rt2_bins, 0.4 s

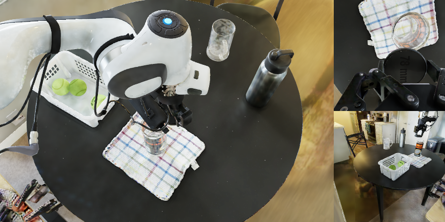R 598 -160 256, 1 -2 -100, 22 97 -2, 78. Camera 332 -373 950, 34 29 -89, 64 -76 0

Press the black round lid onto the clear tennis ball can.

0 129 132 127 128 128 128 143
